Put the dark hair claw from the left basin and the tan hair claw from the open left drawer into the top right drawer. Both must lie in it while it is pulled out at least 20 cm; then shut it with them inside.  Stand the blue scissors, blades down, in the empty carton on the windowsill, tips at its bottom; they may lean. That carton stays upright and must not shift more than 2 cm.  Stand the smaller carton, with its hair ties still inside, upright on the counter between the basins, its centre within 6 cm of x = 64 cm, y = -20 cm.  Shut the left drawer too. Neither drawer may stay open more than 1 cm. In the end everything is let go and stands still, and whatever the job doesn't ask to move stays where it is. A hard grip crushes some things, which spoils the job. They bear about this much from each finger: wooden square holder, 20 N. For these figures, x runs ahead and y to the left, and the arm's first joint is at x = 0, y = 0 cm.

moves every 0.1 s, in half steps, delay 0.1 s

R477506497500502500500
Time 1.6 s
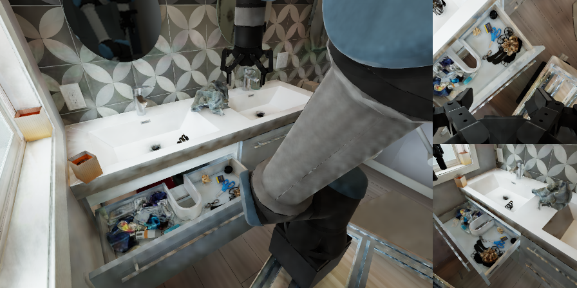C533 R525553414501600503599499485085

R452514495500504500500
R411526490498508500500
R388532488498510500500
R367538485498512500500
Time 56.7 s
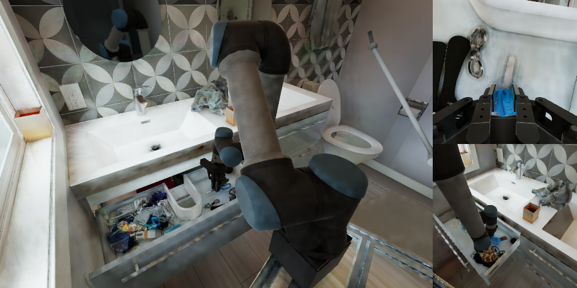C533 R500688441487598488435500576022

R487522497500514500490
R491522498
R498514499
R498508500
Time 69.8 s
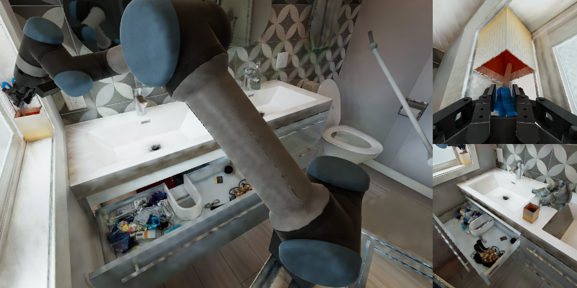C533 R344569418431571516478501402023

R500540500
R500528500
R502524500
R502514500
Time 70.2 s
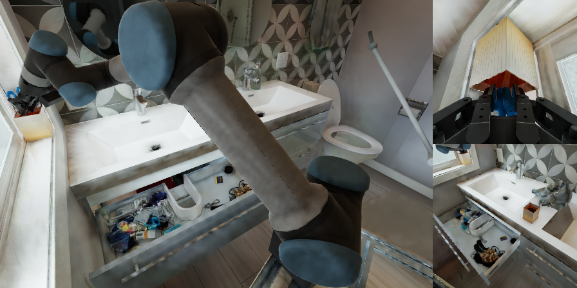C533 R344575418431571516478501402023

R502508500
R500504500500500500514
R500504500500500500505
R500502500500500500505
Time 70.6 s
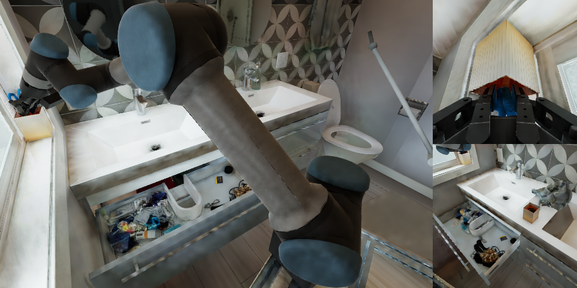C533 R344576418431571516478501402025

hold
hold
hold
hold
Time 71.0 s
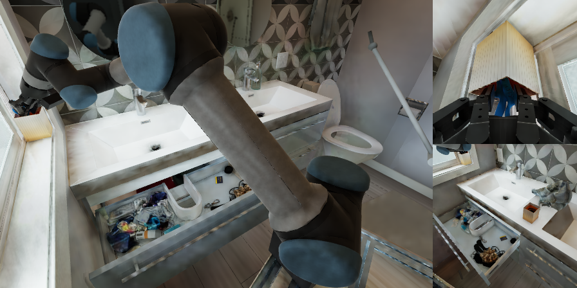C533 R344576418431571516478501402028

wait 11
R508488498
R516474496
R530458495
R536446495
R561438489
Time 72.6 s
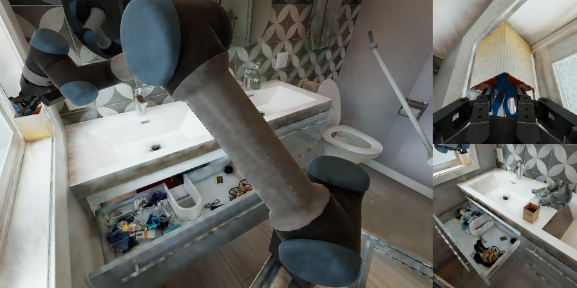C533 R347573416432571516478501402028

R578434483
R606462468500506498472
R613488458499514496472
R623524446497522495473
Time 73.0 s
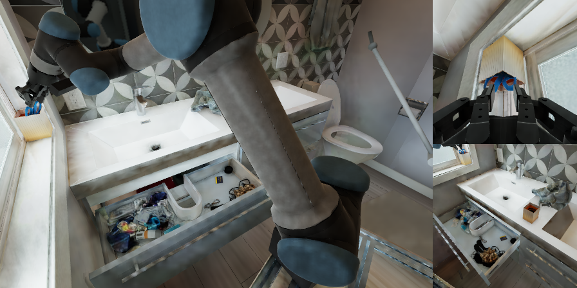C533 R362566412433572517476501403020

R617538439496524493487
R618550433494524491500
R615552431496526491500
R617552431496526493500
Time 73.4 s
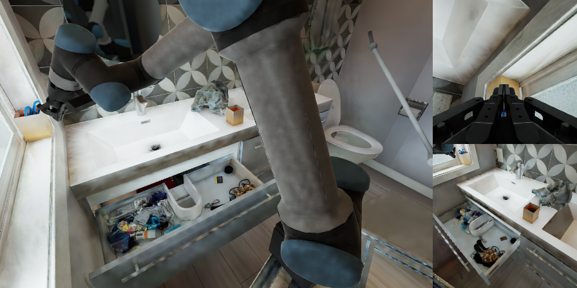C533 R384574400440576524462499408001

R615554431496526493499
R615556431494524491499
R613558430494526491499
R610558428496526493499
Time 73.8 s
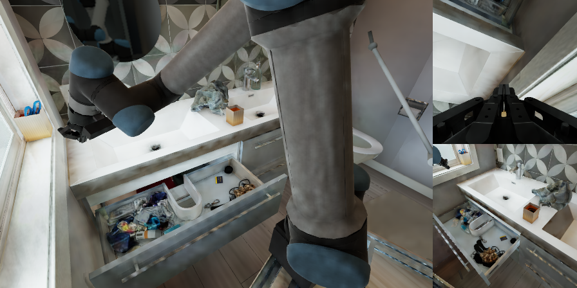C533 R405586388450581531447499415001

R607560425496526493499
R605564421497524495499
R602566420495522495499
R595568416497522497499
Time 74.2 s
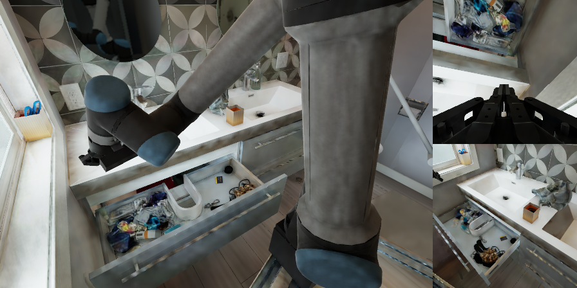C533 R425599374459584536434500425001

R591570414497522497499
R583572410498522499499
R583578408498520499499
R576582406498518499499
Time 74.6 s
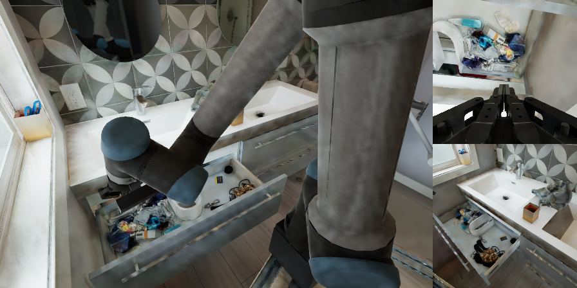C533 R442612358466586539424500435001

R573584409498518499499
R564588417498516499499
R560590424500514498499
R547596439500508498499
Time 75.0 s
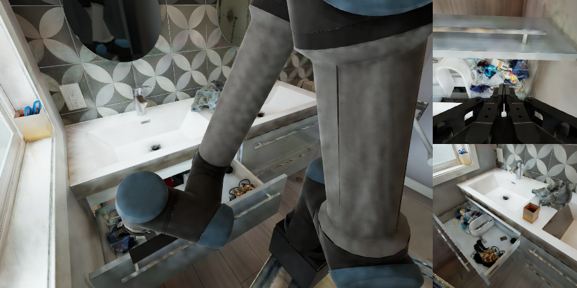C533 R455628342471586541418500443001

R539596447500506500499
R528600462
R521600468
R511592485
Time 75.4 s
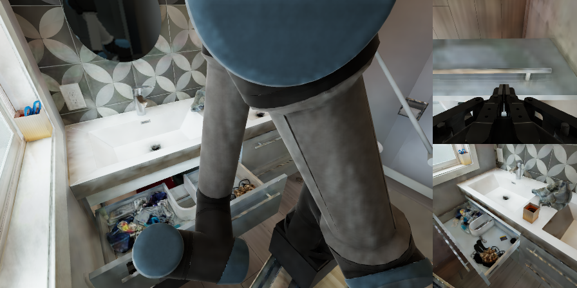C533 R462645332473586542416500446001

R502584493
R495566505
R490554511
R492528510
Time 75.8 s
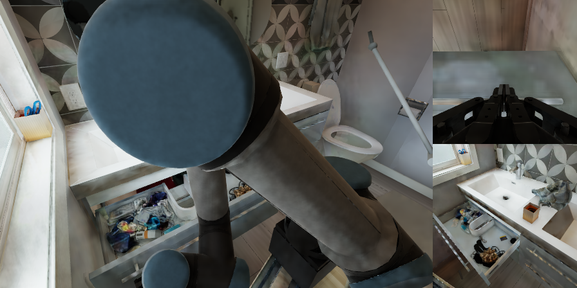C533 R463660331473586542416500446001

R495512505
hold
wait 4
R496500507
R491500513
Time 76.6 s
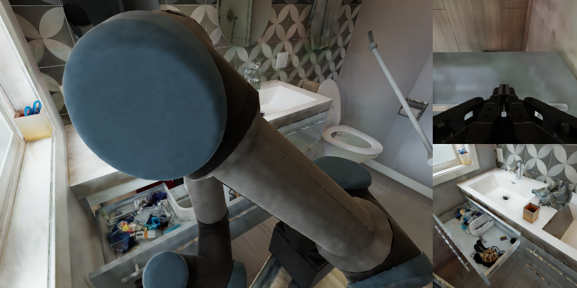C533 R462662332473586542416500446001

R488500517
R488500517
R488502519
R487502522
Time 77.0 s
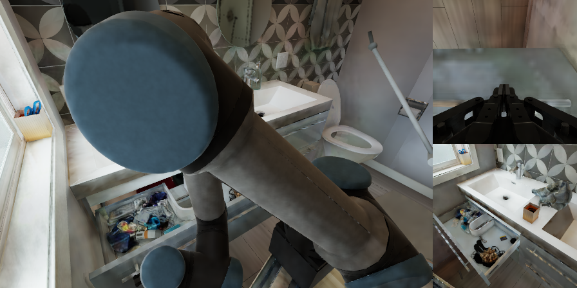C533 R460662335473586542416500446001

R482500529
R478500536
R470500546
R467500551
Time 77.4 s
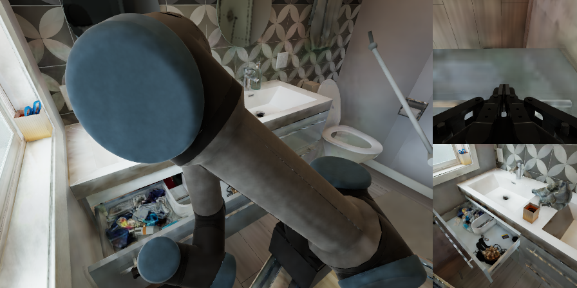C533 R457662340473587542416500446001

R461498561
R458498566
R454498573
R454498573
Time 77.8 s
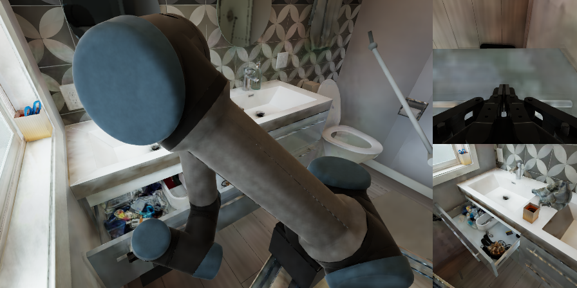C533 R450663351473587542416500446001

R454498573
R454500573
R454500573
R454500573
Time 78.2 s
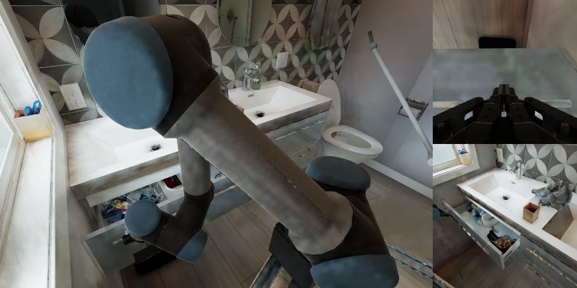C533 R442662364473587542416500446001

R454500573
R454500573
R454500573
R456500572
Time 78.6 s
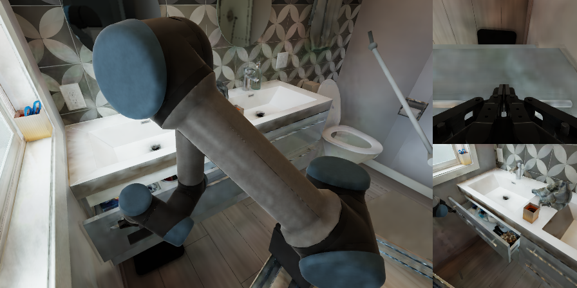C533 R433662377473587542416500446001

R455500570
R459500568
R463500560
R466500555
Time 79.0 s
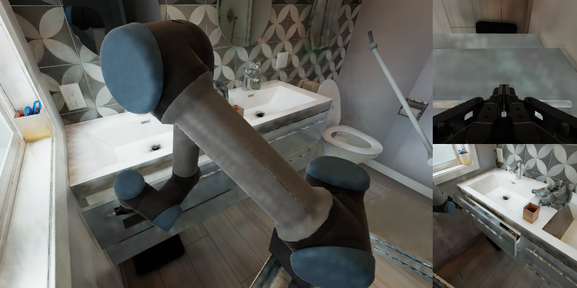C533 R426662389473587542416500446001

R472500546
R476500539
R484500528
R487502522
